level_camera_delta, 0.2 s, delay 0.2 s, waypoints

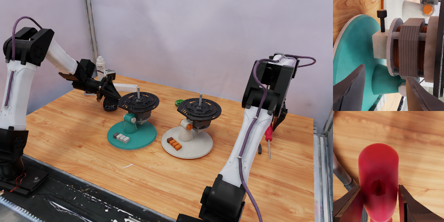R 383 533 768, 4 99 15, 97 0 -26, 28. L -192 498 901, 97 24 -11, 21 -95 -21, 35. Camera 585, 0 52 85, 100 -1 0

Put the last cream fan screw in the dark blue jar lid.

R496498498498500501472 L505465500478484476501
